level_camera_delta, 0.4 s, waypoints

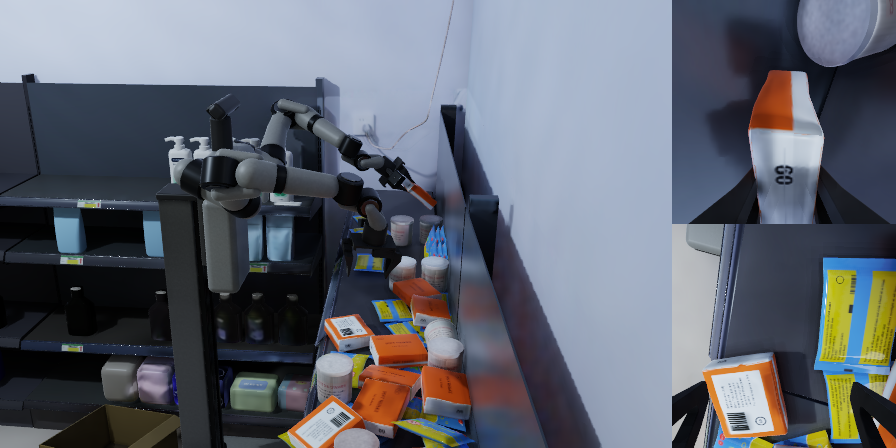R 77 657 1453, -14 98 12, 98 12 14, 90. L 245 620 2056, 77 63 14, -62 78 -8, 29. Camera 788, 0 34 94, 100 0 0

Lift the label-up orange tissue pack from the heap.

R473524400513484495499 L504565608497460483471
